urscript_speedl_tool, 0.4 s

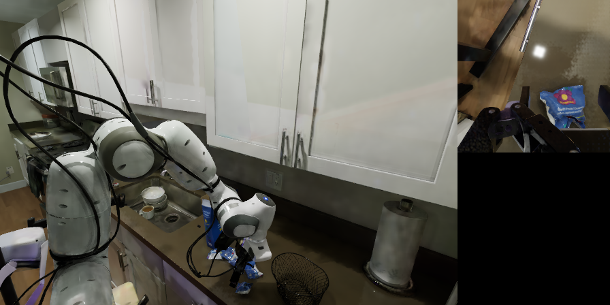R 27 693 653, -27 96 4, 34 5 94, 74. Camera 759, 0 31 95, 100 0 0

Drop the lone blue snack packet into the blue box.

speedl(in_tool([-0.086, 0.025, 0.010, 0.05, 0.05, -0.25]), a=5)
rq_move(40)
